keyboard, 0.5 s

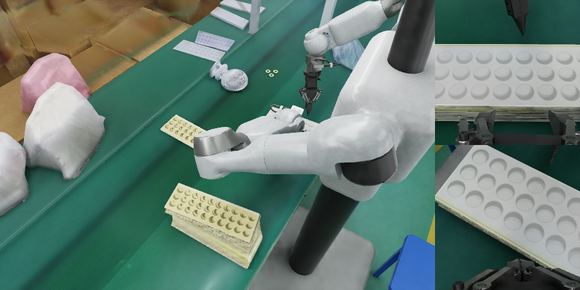R 396 974 1002, 3 92 -39, -100 2 -4, 0. L 326 973 884, 33 76 57, 87 0 -50, 63. Camera 1031, 0 76 65, 100 0 0

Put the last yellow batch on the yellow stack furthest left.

R> r14 s1 L> a1 r13 x1
